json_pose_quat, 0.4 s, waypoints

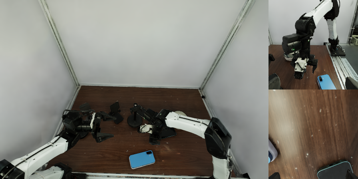R 244 -79 58, 1 8 -100, 99 -13 0, 89. L 194 155 269, 1 -100 -1, -100 -1 2, 88. Camera -124 49 876, 69 0 -72, 3 -100 2
{"right": {"position": [0.244, -0.079, 0.058], "rotation": [0.028, -0.751, -0.659, -0.033], "gripper": 0.089}, "left": {"position": [0.194, 0.155, 0.269], "rotation": [0.499, 0.509, -0.494, 0.498], "gripper": 0.088}}

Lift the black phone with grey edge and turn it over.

{"right": {"position": [0.309, -0.121, 0.064], "rotation": [0.063, -0.810, -0.578, -0.075]}, "left": {"gripper": 0.089}}
